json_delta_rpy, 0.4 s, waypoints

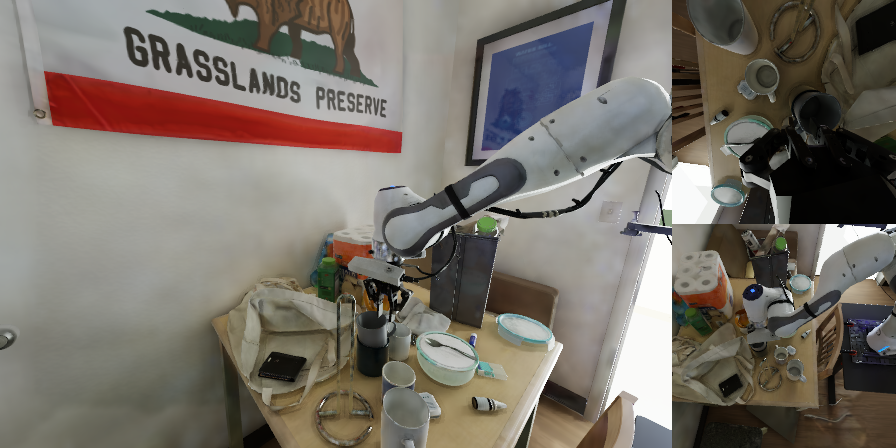R 665 91 184, 1 -3 -100, 97 22 0, 33. Camera 262 582 563, 77 -60 -20, -61 -79 2

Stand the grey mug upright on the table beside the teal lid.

{"arm": {"position": {"x": 1.5, "y": 5.7, "z": -43.3}, "rotation": {"roll": 1.8, "pitch": 0.2, "yaw": -3.6}}}
